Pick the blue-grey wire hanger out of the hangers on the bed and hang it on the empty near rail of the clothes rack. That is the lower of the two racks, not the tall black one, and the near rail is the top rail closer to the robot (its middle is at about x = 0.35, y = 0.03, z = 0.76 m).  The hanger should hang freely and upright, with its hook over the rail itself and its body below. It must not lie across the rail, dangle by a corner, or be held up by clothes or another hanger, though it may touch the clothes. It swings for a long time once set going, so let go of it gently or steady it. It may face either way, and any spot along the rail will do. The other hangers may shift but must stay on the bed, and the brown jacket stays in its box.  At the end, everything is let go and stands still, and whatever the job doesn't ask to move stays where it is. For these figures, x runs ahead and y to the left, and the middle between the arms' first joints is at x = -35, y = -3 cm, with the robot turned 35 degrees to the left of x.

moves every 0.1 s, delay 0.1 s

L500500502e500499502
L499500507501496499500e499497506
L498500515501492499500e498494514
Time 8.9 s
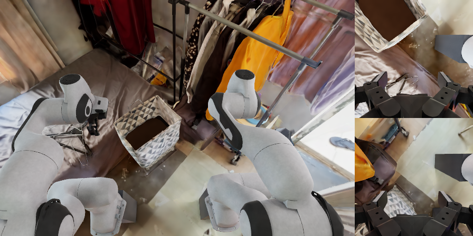C560 R562717370499600495502495400085e567629255 L407719363499600495507495400085e415629249

L496500525502487498500e497490525
L494502536502481497500e496485538
L491505547501476495500e494481551
L488509557501471494500e493480564
L483513566501467494500e492480575
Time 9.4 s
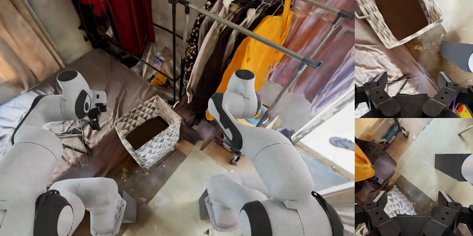C560 R562717370499600495502495400085e567629255 L406718371501600501525500403085e414627255

L477519573500463494500e491483584
L471525578500460494500e489487591
L465531583500456494500e488493597
L459539585500454495500e487500602
L452546586500452495500e486508604
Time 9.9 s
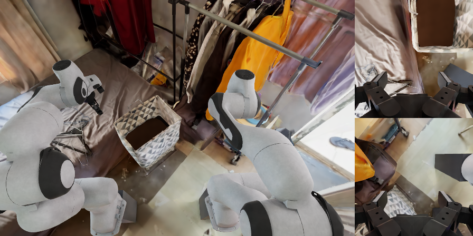C560 R562717370499600495502495400085e567629255 L397723395506600507567501425085e411622279

L446554585501450496500e485517605
L440561583501449497500e484526605
L436567579502449498500e484535603
L432572574502449500500e484544599
L431576568503450501500e484551594
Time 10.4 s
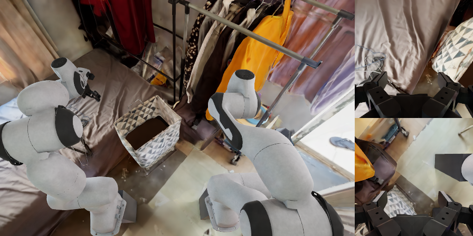C560 R562717370499600495502495400085e567629255 L376741422503599514598500479085e406628311

L431579561504452502500e485558588
L431580554505454503500e485563581
L431580547506456504500e486567573
L434578540507459504500e487570565
L438575534508462505500e488571557
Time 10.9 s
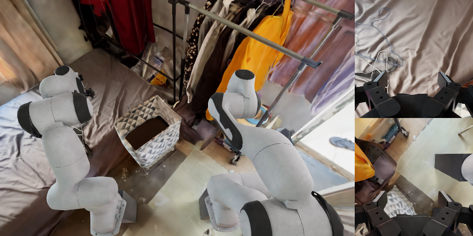C560 R562717370499600495502495400085e567629255 L352768439490598517593502537085e401645338

L442571529508466505500e489570549
L448565524508470505500e490567541
L454558520508474505500e491563534
L460550517508477504500e492557527
L467542515507481504500e494549521
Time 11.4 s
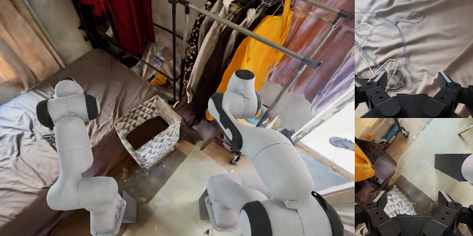C560 R562717370499600495502495400085e567629255 L334791444478596519571503570085e398665353

L474533513506485503500e495541516
L481523511505490503500e497531512
L487514510503494502500e498522508
L491508509503496501500
L493505508502497501500
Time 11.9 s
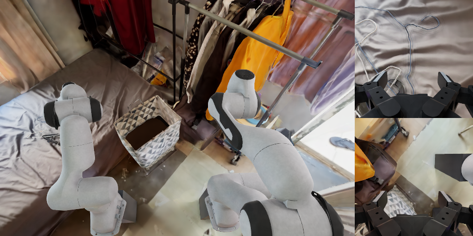C560 R562717370499600495502495400085e567629255 L327800446473594520561501579085e397675358

L493504506502498501500
L494505505
L494505504
L495505504
L496504503
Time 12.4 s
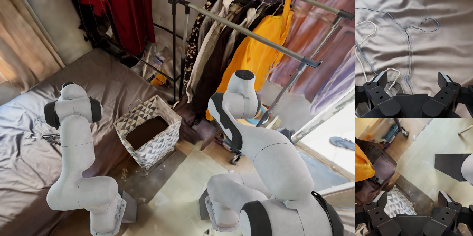C560 R562717370499600495502495400085e567629255 L326801447472594521560500580085e396676358

L498503502
L499501501
hold
L500498500
L500498500
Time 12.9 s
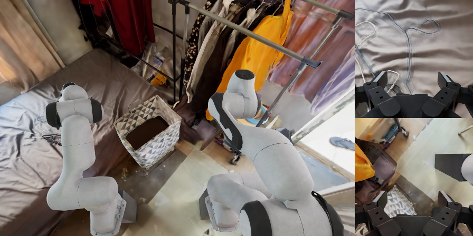C560 R562717370499600495502495400085e567629255 L325802448471593521559500581085e396678359

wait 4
L501499498
L501499498
L501499498
L501499498
L501499498
L501499499
L501499499
L501499499
L501499499
L496511499499500499477
L490523500499500499477
L485535501499501499460
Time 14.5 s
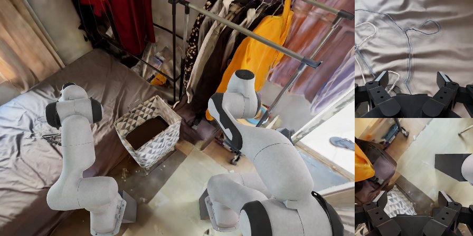C560 R562717370499600495502495400085e567629255 L325802447471593521559500581077e396679359

L481544505499502500468
L481545509500503500465
L482543513500503500475
L486537515501503501481
L488531516501503501490
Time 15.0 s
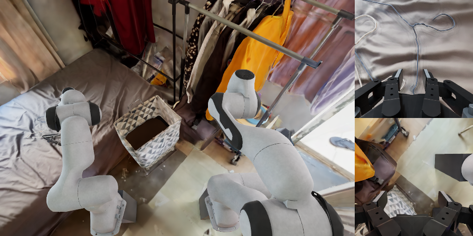C560 R562717370499600495502495400085e567629255 L320814446472594519558500582031e391688360

L492525516501503501495
L494521515501503500500
L495517513
L495516511
L495513509500502500492
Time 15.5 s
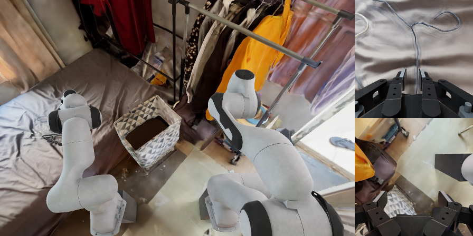C560 R562717370499600495502495400085e567629255 L317821448472594520558500581022e389696360

L497510508500502500492
L498508507500502500480
L497508505499502500486
L497508504499502500489
L497508504
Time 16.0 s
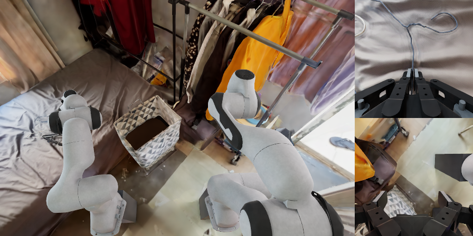C560 R562717370499600495502495400085e567629255 L317821449472594521559500581004e388698360

L498508503
L498508502
L498508501
L499508500
L499508500
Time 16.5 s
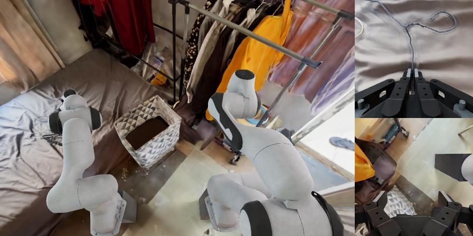C560 R562717370499600495502495400085e567629255 L317821450472594521559500581004e388698360

L499508500
L499501500
L499495500
L499487500
L499480500
L499465499
L500452498
L505441493
L511435488
L523434480497501500496
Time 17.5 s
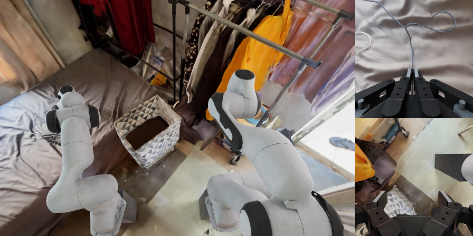C560 R562717370499600495502495400085e567629255 L315810453472593523559498581004e388691360

L533434473497501500496
L540436467497501500496
L543437464497501499496
L536444466497501499496
L528451469
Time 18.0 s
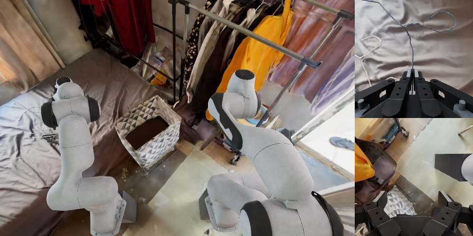C560 R562717370499600495502495400085e567629255 L323789450472593523560498580004e396672356

L518462473
L512471477
L508482481
L508489484
L507494487
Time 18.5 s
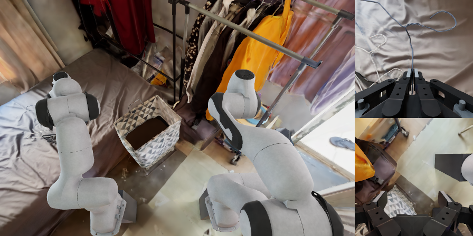C560 R562717370499600495502495400085e567629255 L327777446473594523560498580004e400660351

L507496488
L507496489
L507495489
L506495491
L505495493
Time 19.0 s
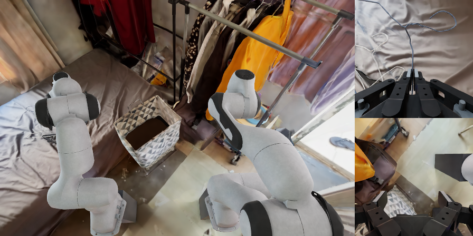C560 R562717370499600495502495400085e567629255 L328777444472594521561500580004e401659350

L503497496
L501499498
hold
L499502501
L499502502
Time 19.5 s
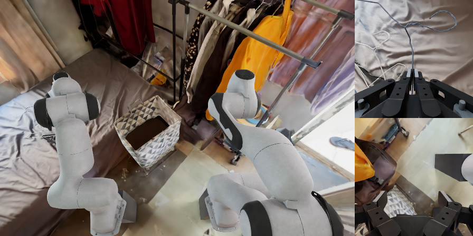C560 R562717370499600495502495400085e567629255 L329775442473594521560500580004e401657349

L499501503
L499501503
L499501503
L499501503
L499501503
L498501503
L498501502
L498501502
L498501502
L498502502
L498502502
L499502501
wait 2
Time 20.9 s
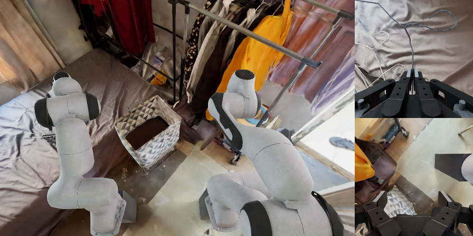C560 R562717370499600495502495400085e567629255 L329776443472594521560500580004e401657349

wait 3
R506501496500503500500 L507490497501501499496
R513501492500505500500 L515482495502503497496
R524503484500510500500 L525471492503504495496
R533505476500514500500 L535462487503506493496
R539506470500517499500 L542457482503508491496
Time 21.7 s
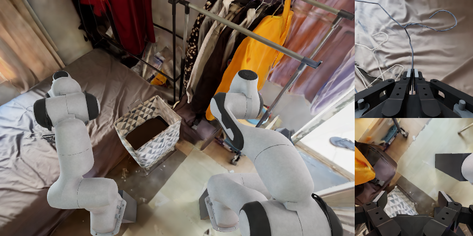C560 R565717369498600496498496400085e566630254 L330772444473594523561498580004e402655348

R532505473500514499500 L537464481502507492496
R527505475500512499500 L538465478502508492496
R524505476499511499500 L539465477502508492496
R524505477499511498500 L542464477503509491496
R520505481499509498500 L537470479502508492496
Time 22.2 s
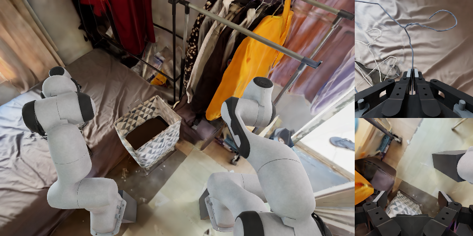C560 R576718362497600496482496402085e563634247 L340760442481594527565492576004e403645339

R520505481499509499500 L538468479503508491496
R521505480499510499500 L539466478503508491496
R523506479499511499500 L542463478504508490496
R519505481499509499500 L537469479503507492496
R519505481499509499500 L538468479503508492496
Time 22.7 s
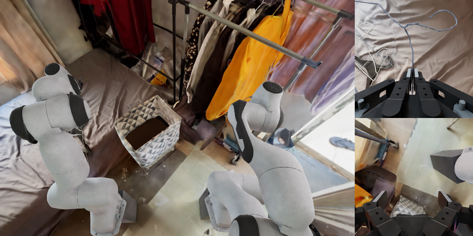C560 R583719357497600497472496404085e560636243 L350749438490595530568485571004e404636328

R519505481499509499500 L540467478503508492496
R521505480499510499500 L543464478504509491496
R517505482499508499500 L537471480504508492496
R517505482499508499500 L538469479504508492496
R518505481499509499500 L539468478504508492496
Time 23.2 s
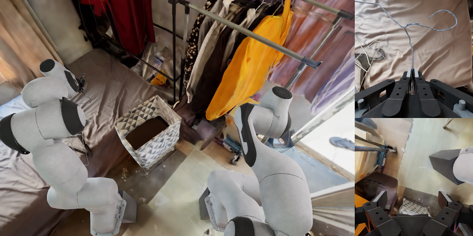C560 R590719353496600497463496407085e557638241 L359737435498594534571477567004e405630318

R520506480498510499500 L543465478504509491496
R516505483498508499500 L537471480503508492496
R516505483498508499500 L538470479504508492496
R516505483499508499500 L540469479504509492496
R518505481499509499500 L543467478504509492496
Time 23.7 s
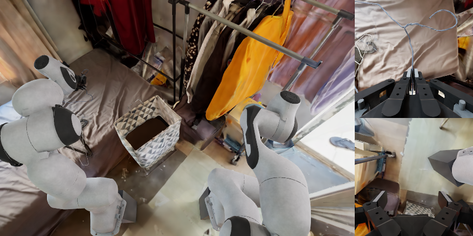C560 R596720349496600497454496411085e554639240 L369726432507593536572470562004e406626308

R514505483499508499500 L538473481504508493496
R514505483499508499500 L540471480504509493496
R515505483498508499500 L542471479505509492496
R517506482498509499500 L546468478505510491496
R513505484498507499500 L540474480505508492496
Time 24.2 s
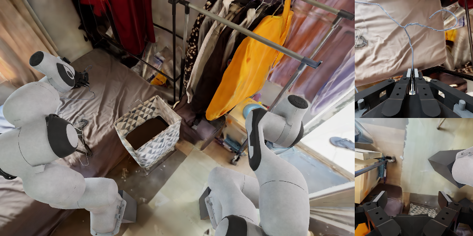C560 R602721345496600498447496415085e551640240 L379715428516591538574463557004e407623298

R513505484499507499500 L541474479505509492496
R513505484499507499500 L542473478505509492496
R515506483499508500500 L546471477505510491496
R512505486499507500500 L540476480505509493496
R513506486499507500500 L542476478505509493496
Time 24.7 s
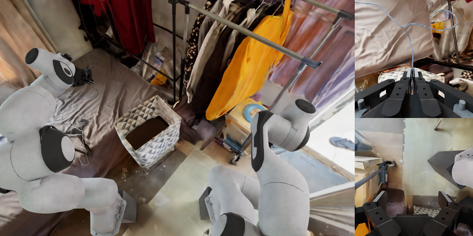C560 R607721341496600498440496420085e548640240 L390704425526588540574456551004e408622289

R513505486498507499500 L544476477505509492496
R515506485498508499500 L548474476505510491496
R512505488498506499500e500501498 L541479478505509492496
R513505488499506499500e501501499 L541479477505509492496
R513505488499507499500 L543479476506509492496
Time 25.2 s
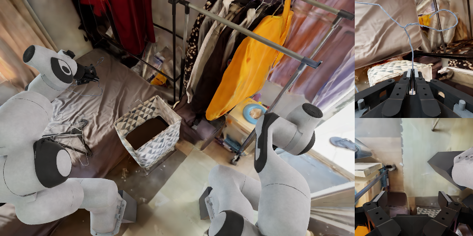C560 R612722337496600498435496424085e546641240 L401694420535584541573449544004e408622280

R515505488499507499500 L548477474506510491496
R513504490499506499500 L542481477505508493496
R513504490499506499500 L543481475505509493496
R514504491499507499500 L545481474506509492496
R516504490499507499500 L549480472506509491496
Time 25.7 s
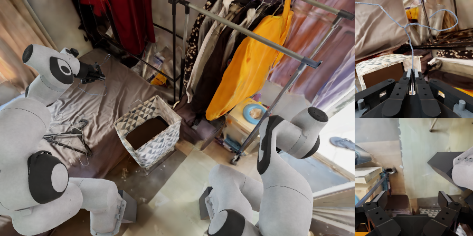C560 R615722334495600498430496428085e546641240 L412686416543580541572442537004e408622273

R515504492499506499500 L542484475505508492496
R515504493499506499500 L542485473505508492496
R516504493499506499500 L544484472505509491496
R518504492499507499500 L548483471506509491496
R516503494499506499500 L541487474505508492496
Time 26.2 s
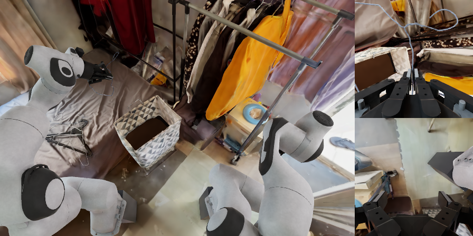C560 R618723331495600499426496433085e544641241 L425678410552575541569435531004e407624266

R516503494499506499500 L542487473506508492496
R517503494498506499500 L544487471506509492496
R518503493498506499500 L548486469506509491496
R516503494498505499500e508494505 L541490473505508493496
R516503494498505499500e508494505 L541490471505508493496
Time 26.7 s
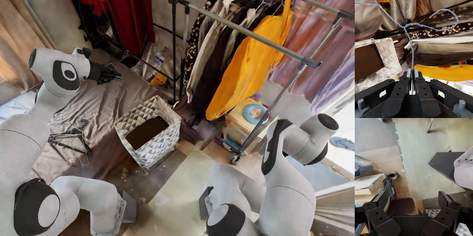C560 R622724328495600499422496437085e544640242 L439672404561569540566428523004e406625259

R515503494499505499500 L543491470506508492496
R516502494499505499500 L547489468506509491496
R514502496499505499500 L539493472506508492496
R514502495499505499500 L539493472506508492496
R515503494498505499500 L540494472506507492496
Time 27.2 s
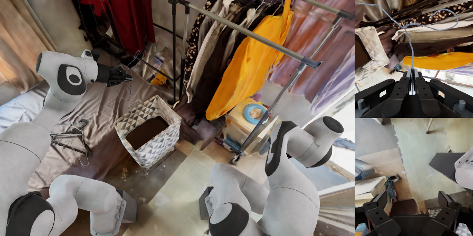C560 R625724326495600499420496441085e545639243 L452667397569562537561423517004e404627254

R516503493498505499500 L545493470507508492496
R514503494498505499500 L537496474507506493496
R514503495499505499500 L537496474507506493496
R514503495499505499500 L538496473507506493496
R515503494499505499500 L543494471507506492496
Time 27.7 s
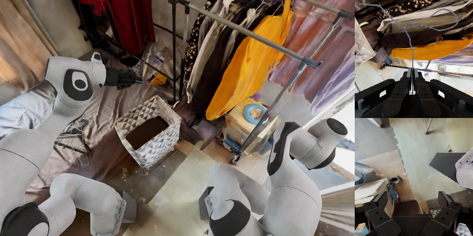C560 R628724325495600500417496444085e545638244 L465663390576555533555417510004e401629251

R514503494498504499500 L535497475507505493496
R514503494498504499500 L535497475507505493496
R514503495498504499500 L536497474507506493496
R514503494498504499500 L540495472507506492496
R513503495498504499500 L533498476506505493496
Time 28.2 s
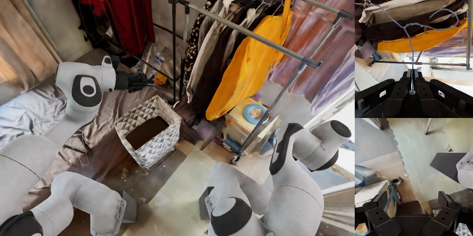C560 R630724323495600500415495447085e545638245 L479659383583548530549413503004e398630249

R512503495498504499500 L533498476506505493496
R513503495499504499500 L534497475507505493496
R513503494499504499500 L539496473507505492496
R512502495499504499500 L531498476506504494496
R512502495498504499500 L532499476506504494496
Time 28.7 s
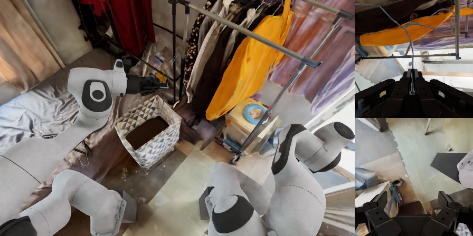C560 R632725322495600500414495449085e545637246 L493655375588539525542409497004e395631249

R512502495498504499500 L532498476507504493496
R512503495498504499500e508495504 L537496474507505492496
R511503496498503499500e508496503 L530500478506504494496
R511503496498503499500 L531501479506504494496
R510503497499503499500 L533500480506504494496
